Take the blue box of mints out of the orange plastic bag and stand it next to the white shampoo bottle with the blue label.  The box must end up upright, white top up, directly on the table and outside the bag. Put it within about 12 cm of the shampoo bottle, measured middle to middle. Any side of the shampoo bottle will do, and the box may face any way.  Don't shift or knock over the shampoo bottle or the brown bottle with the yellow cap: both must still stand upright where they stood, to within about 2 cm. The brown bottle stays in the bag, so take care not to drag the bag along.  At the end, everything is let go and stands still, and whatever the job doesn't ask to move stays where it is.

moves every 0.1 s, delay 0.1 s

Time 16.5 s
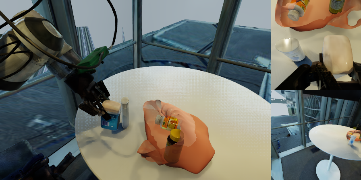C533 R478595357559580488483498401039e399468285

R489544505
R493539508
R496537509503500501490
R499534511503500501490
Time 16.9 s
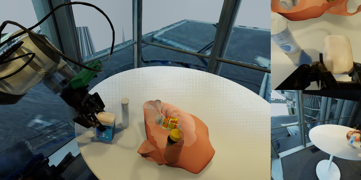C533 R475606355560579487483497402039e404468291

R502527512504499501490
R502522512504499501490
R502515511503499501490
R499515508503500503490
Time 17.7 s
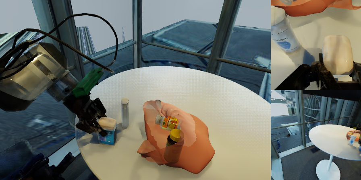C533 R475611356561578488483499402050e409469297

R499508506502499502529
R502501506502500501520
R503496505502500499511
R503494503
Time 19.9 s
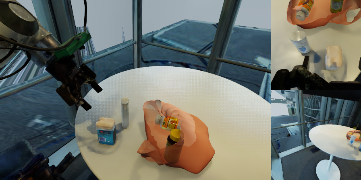C533 R470583360562578492483504401087e390470272

R495505496496500504500
R496503498497500503500
R498501500
hold
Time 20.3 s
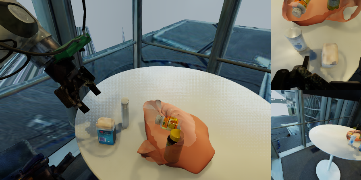C533 R468584359560580490483500401087e390470271

R501500502
R502499503
R502500503
R501500502
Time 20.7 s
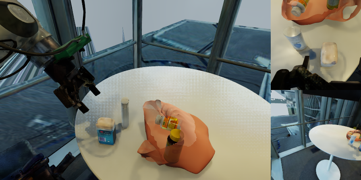C533 R468584359560580490483500401087e390470271

hold
hold
hold
hold
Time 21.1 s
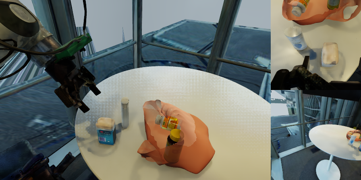C533 R468584359559580490483500401087e391470272

hold
hold
hold
hold
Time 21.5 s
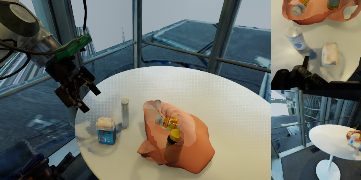C533 R468584359559580490483500401087e391470272

hold
hold
hold
hold
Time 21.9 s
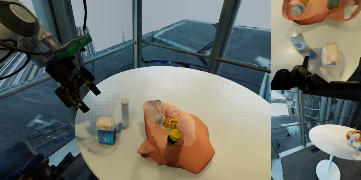C533 R468584359559580490483500401087e391470272

hold
hold
hold
hold
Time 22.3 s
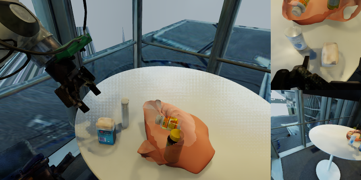C533 R468584359559580490483500401087e391470272

done
